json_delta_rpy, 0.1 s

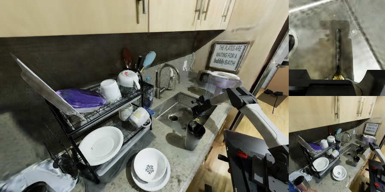R 424 -366 14, 49 -21 -85, -41 -91 -1, 47. Camera 276 534 730, 57 -64 -51, -75 -66 -2

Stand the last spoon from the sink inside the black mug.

{"arm": {"position": {"x": 0.5, "y": 1.2, "z": 0.2}, "rotation": {"roll": 0.1, "pitch": -0.1, "yaw": 0.4}, "grip": 0.54}}
